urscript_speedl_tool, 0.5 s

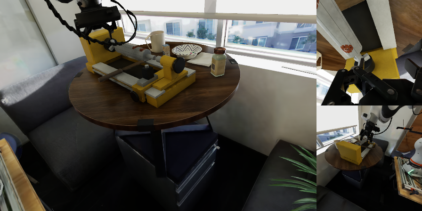R -263 202 743, -16 89 42, -92 2 -39, 86. Camera 370, -7 60 79, 99 11 0

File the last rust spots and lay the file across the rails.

speedl(in_tool([0.069, 0.047, -0.028, 0.63, 0.16, 0.23]), a=5)
rq_move(9)
